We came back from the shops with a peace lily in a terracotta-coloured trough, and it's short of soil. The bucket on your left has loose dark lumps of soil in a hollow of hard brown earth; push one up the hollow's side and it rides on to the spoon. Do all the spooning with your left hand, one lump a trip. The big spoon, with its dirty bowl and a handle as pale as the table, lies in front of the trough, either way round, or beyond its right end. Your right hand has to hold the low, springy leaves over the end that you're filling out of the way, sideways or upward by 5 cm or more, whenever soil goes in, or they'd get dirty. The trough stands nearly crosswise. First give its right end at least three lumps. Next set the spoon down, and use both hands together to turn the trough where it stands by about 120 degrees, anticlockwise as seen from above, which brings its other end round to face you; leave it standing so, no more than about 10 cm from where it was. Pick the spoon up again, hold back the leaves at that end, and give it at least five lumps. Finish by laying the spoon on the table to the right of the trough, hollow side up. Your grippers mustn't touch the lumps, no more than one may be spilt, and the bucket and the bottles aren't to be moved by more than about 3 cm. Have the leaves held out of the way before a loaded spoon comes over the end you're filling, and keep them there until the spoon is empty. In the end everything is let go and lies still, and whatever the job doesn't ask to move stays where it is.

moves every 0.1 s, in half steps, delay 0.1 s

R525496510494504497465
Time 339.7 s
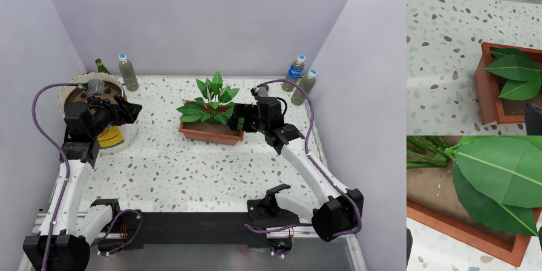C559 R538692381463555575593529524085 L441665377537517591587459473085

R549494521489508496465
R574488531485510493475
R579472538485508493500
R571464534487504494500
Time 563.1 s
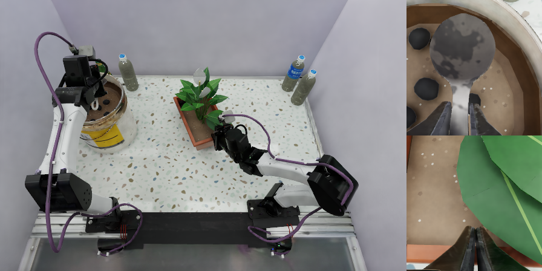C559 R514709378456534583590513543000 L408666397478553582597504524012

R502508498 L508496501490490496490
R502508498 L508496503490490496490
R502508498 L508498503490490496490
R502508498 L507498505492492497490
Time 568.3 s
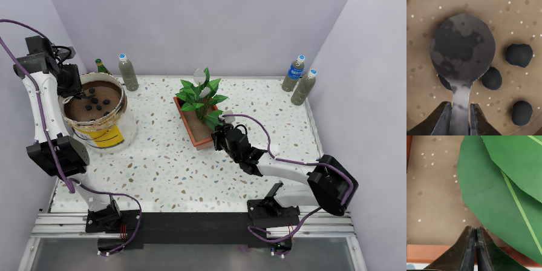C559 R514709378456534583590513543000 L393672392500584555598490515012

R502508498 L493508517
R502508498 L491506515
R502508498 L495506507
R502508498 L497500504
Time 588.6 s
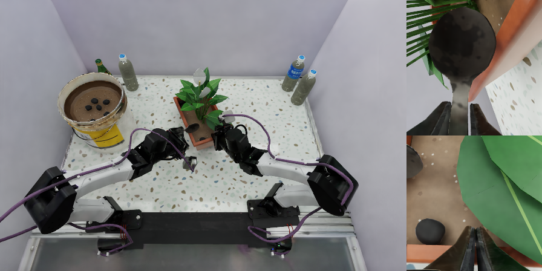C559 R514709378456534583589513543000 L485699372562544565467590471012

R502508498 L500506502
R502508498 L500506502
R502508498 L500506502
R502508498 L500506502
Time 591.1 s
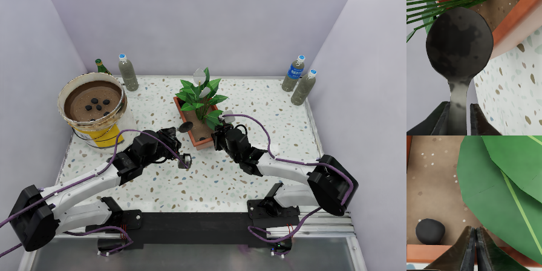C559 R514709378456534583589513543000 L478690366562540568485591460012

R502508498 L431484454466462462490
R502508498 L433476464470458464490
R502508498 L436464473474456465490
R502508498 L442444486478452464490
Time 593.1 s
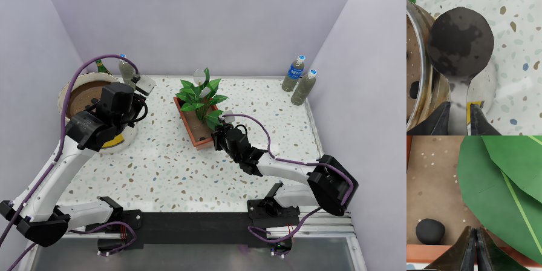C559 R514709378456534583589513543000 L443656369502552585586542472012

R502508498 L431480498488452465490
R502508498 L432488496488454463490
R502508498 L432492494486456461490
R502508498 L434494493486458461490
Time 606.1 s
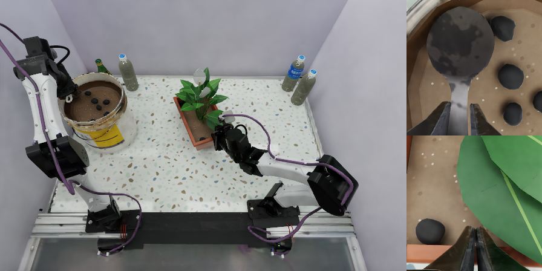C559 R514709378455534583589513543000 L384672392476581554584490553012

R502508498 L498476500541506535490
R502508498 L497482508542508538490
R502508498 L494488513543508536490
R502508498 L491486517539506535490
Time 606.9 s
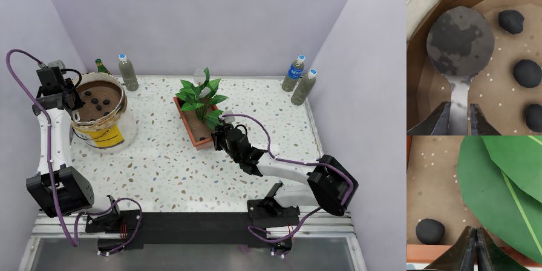C559 R514709378455534583589513543000 L385676388465560572589498545012

R502508498 L494486509530504525490
R502508498 L497484506527502521490
R502508498 L496474510523502518490
R502508498 L496466511520500514490
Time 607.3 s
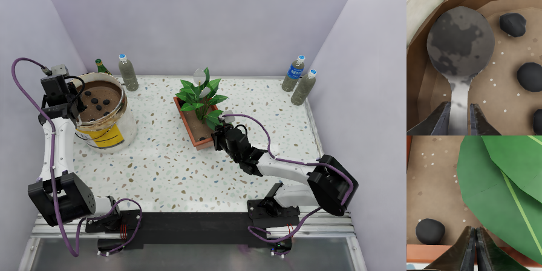C559 R514709378455534583589513543000 L385678388463553576590501543012

R502508498 L496470510516498511490
R502508498 L497476506513498508490
R502508498 L497480504513498508490
R502508498 L500482502511498506490
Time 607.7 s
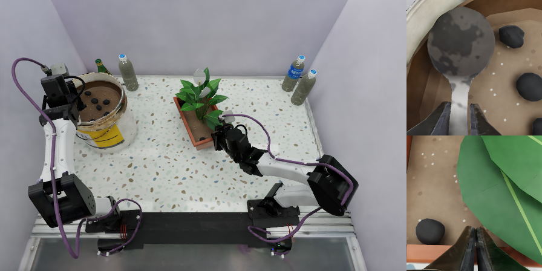C559 R514709378455534583589513543000 L385676389462549578590502543012

R502508498 L500484502509498506490
R502508498 L499488504506500503490
R502508498 L497496504
R502508498 L498504502
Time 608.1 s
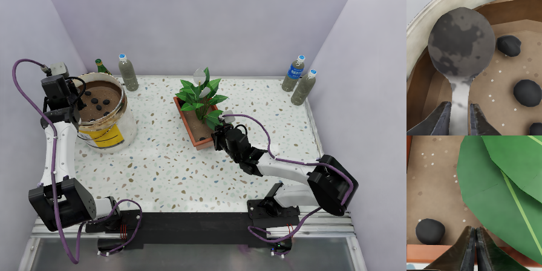C559 R514709378455534583589513543000 L385674390460544580590503543012

R502508498 L500504502
R502508498 L502504502
R502508498 L502504500
R502508498 L500504500
R502508498 L500504500
R502508498 L502504502
R502508498 L502504502
R502508498 L502504502
R502508498 L502504500
R502508498 L502504502
R502508498 L502504502
R502508498 L502504500
R502508498 L502504500
R502508498 L502504500
R502508498
R502508498
R502508498
R502508498
R502508498
R502508498
R502508498 L517498505
R502508498 L533494510498500500490
R502508498 L554488515496498497490
R502508498 L564480515496496497490
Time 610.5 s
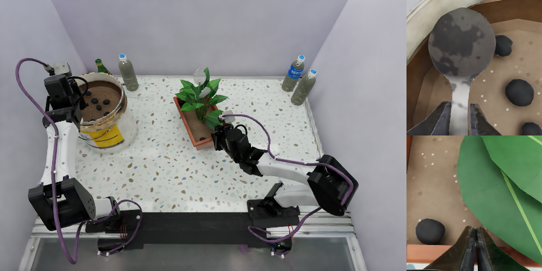C559 R514709378455534583589513543000 L388674391462545581591504541012

R502508498 L539476507496490497490
R502508498 L528466503500488498490
R502508498 L520464499500486498490
R502508498 L520468499500486498490
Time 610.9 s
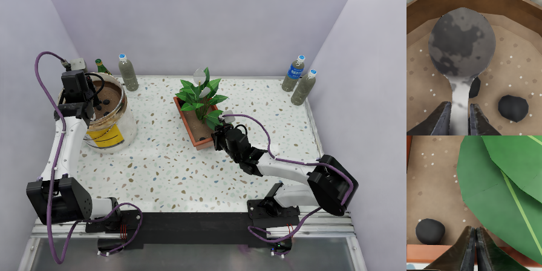C559 R514709378455534583589513543000 L398674394465547581593505538012

R502508498 L520472501500488498490
R502508498 L516474499500488498490
R502508498 L509476497500486498490
R502508498 L507474497500488498490
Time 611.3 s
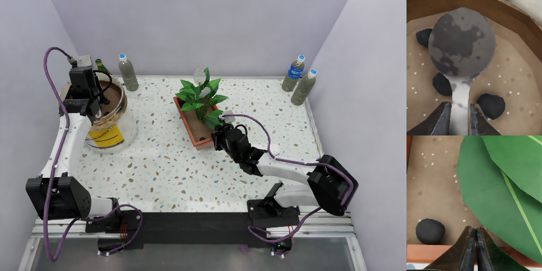C559 R514709378455534583589513543000 L403672396465548580592505538012

R502508498 L505474497502488498490
R502508498 L507474495502490498490
R502508498 L509474495502490498490
R502508498 L503474496502490498490
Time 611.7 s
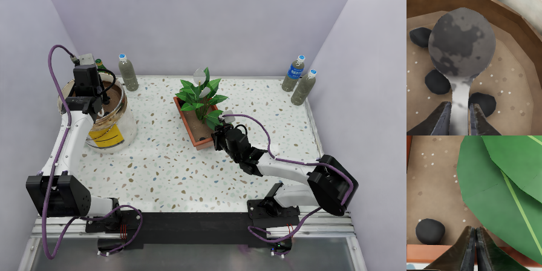C559 R514709378455534583589513543000 L405672396464549580592505539012

R502508498 L497474495502488498490
R502508498 L491478494502488498490
R502508498 L489478492502490498490
R502508498 L491478492502490498490
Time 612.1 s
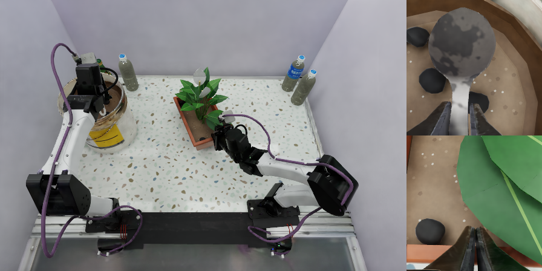C559 R514709378455534583589513543000 L407671396463549579592505539012

R502508498 L491478494502490498490
R502508498 L493480495504492499490
R502508498 L494488497
R502508498 L497500495
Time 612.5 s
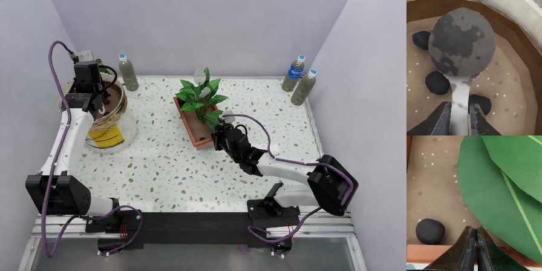C559 R514709378455534583589513543000 L406669396461548579590504543012

R502508498
R502508498
R502508498
R502508498
R502508498 L494500489494512501490
R502508498 L486500477487522502490
R502508498 L483500467480534501490
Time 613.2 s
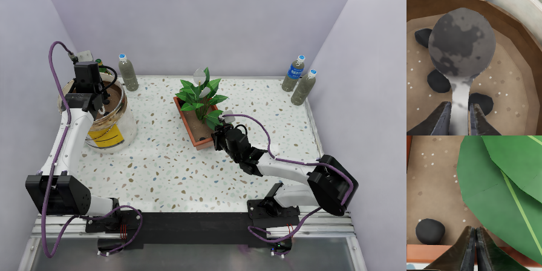C559 R514709378455534583589513543000 L405669396461549578590504543012

R502508498 L476494459477540502490
R502508498 L485486459479546503490
R502508498 L493486458479552503490
R502508498 L497492459477554502490
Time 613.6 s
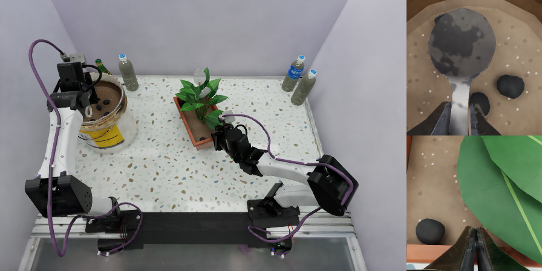C559 R514709378455534583589513543000 L399670391470558576595507532012

R502508498 L497494459478556500490
R502508498 L498500463476556500490
R502508498 L498508465474556500490
R502508498 L499518469470556499490
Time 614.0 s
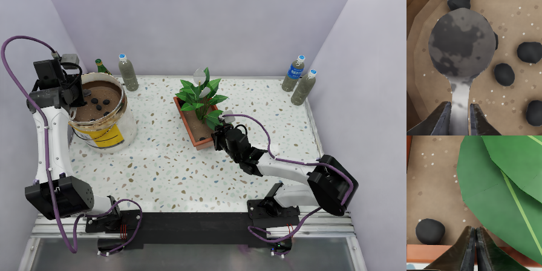C559 R514709378455534583589513543000 L395666385483564575598511514012

R502508498 L501524468470554497490
R502508498 L508520475476544496490
R502508498 L510518475481542495490
R502508498 L512514476483540495490
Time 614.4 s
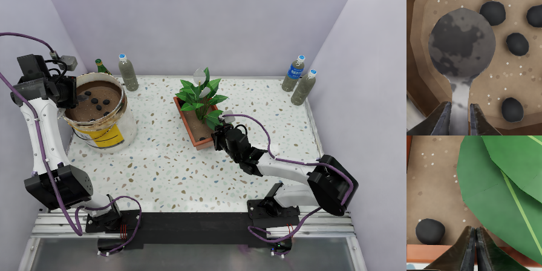C559 R514709378455534583589513543000 L391667382494573569599512496012

R502508498 L508512479483538493490
R502508498 L507512483487532494490
R502508498 L511514484487532492490
R502508498 L512514480485532491490
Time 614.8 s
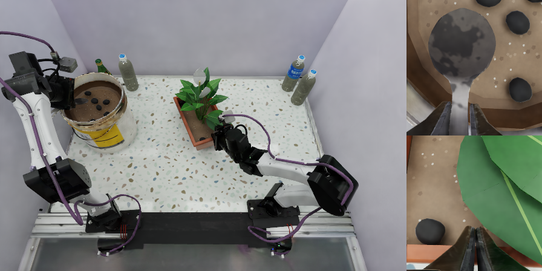C559 R514709378455534583589513543000 L390668379501577564598512484012

R502508498 L509510481485532491490
R502508498 L509510483487528492490
R502508498 L515514486491522490490
R502508498 L520514487494518489490
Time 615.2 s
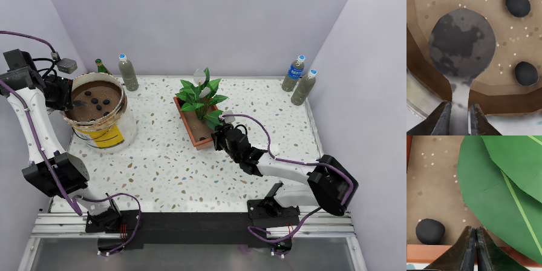C559 R514709378455534583589513543000 L388668378506580559596512474012

R502508498 L520510491496514489490
R502508498 L519508495498512489490
R502508498 L517508497498510489490
R502508498 L514506498500510490490
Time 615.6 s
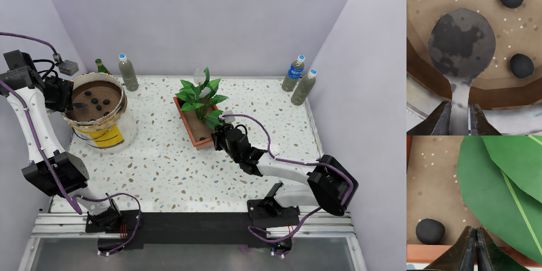C559 R514709378455534583589513543000 L389668377509581557595510471012

R502508498 L510504500499506492490
R502508498 L508502501501504494490
R502508498 L506500501
R502508498 L502498500
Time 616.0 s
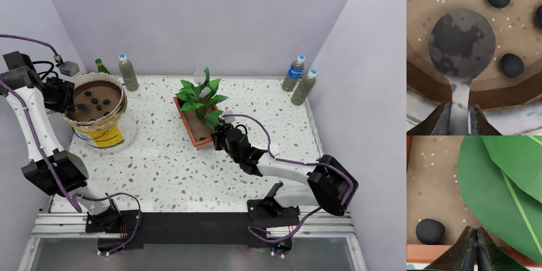C559 R514709378455534583589513543000 L390669376514581557594506468012

R502508498
R502508498
R502508498
R502508498 L497508506498500500490
R502508498 L496514511496500499490
R502508498 L496516511
R502508498 L497518516494500499490
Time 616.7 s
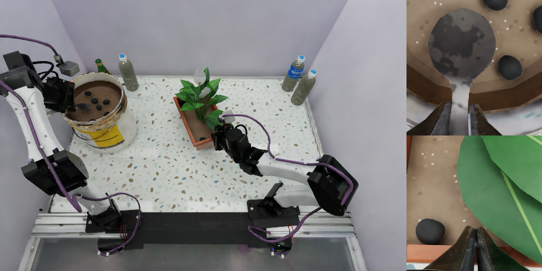C559 R514709378455534583589513543000 L391670377515581556594505467012

R502508498 L497516516494502499490
R502508498 L499514518
R502508498 L499516516496502499490
R502508498 L502516514494502499490
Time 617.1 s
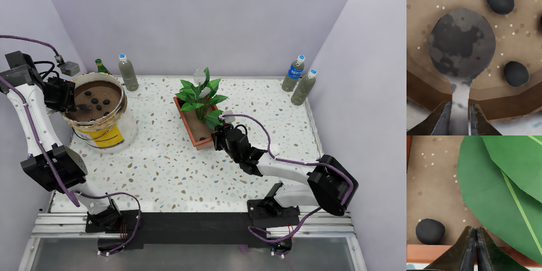C559 R514709378455534583589513543000 L390672379516582554594503467012

R502508498 L500512512
R502508498 L500512512
R502508498 L503508509
R502508498 L503504507
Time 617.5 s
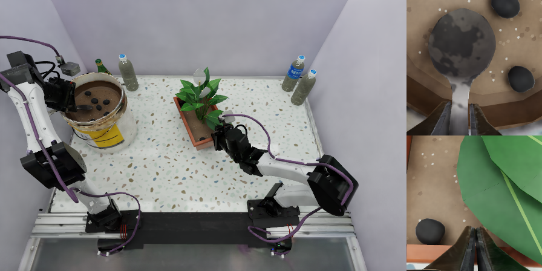C559 R514709378455534583589513543000 L389674380517583553594501467012

R502508498 L503504505
R502508498 L503504505
R502508498 L503504505
R502508498 L503504505
R502508498 L503504505
R502508498 L499504504
R502508498 L497504504
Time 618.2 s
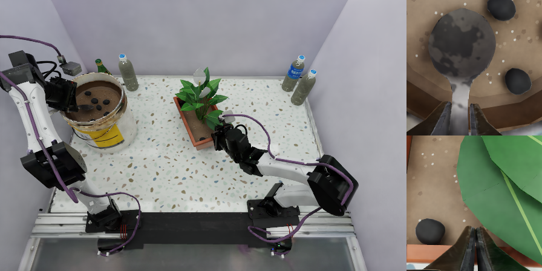C559 R514709378455534583589513543000 L390674380518583553594501466012

R502508498 L496502501
R502508498 L496502501
R502508498 L496500501
R502508498
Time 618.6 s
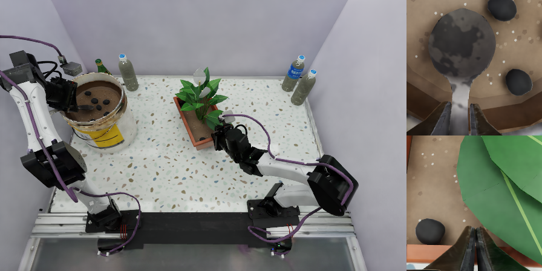C559 R514709378455534583589513543000 L390675380518584552594502466012

R502508498
R502508498
R502508498 L503498509500502500490
R502508498 L506498513
R502508498 L507496519502504500490
R502508498 L509496518
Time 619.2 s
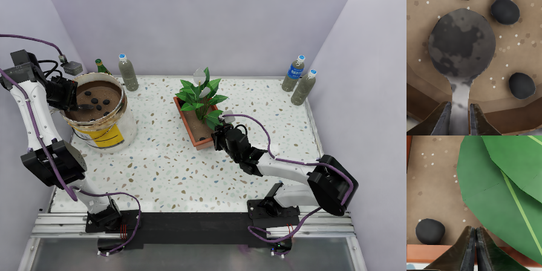C559 R514709378455534583589513543000 L390675382517584552594502465012

R502508498 L506496515502504500490
R502508498 L506496515
R502508498 L503496517502504500490
R502508498 L504496515
